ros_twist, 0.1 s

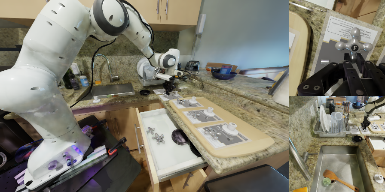R 686 -132 198, -5 2 -100, 30 95 0, 15. Camera 41 -440 534, 66 60 -46, 66 -75 -2

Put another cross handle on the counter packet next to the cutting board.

twist: {linear: {x: 0.000, y: 0.000, z: 0.000}, angular: {x: 0.00, y: 0.00, z: 0.00}}
gripper: {position: 0.000}
